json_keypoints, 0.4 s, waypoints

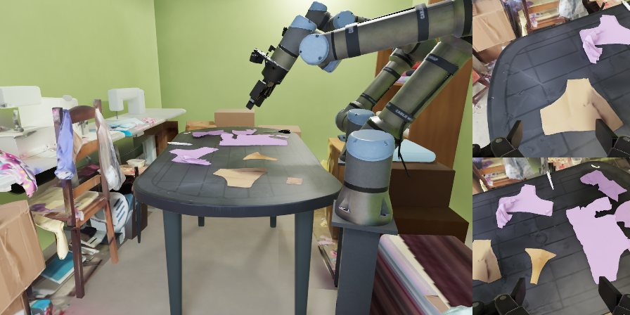R 370 -355 426, 48 2 -88, 3 -100 -1, 88. L 379 143 288, 54 -4 -84, -6 -100 0, 88. Camera 71 1158 387, 33 -91 -26, -94 -34 0
{"right": {"points": [312.5, -358.1, 531.1, 368.6, -301.4, 426.5, 371.5, -409.0, 425.1]}, "left": {"points": [313.5, 147.4, 388.3, 375.2, 89.4, 287.7, 382.1, 196.8, 287.6]}}

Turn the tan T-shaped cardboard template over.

{"left": {"points": [310.1, 9.5, 295.2, 374.2, -51.8, 198.2, 385.9, 55.1, 197.9]}}
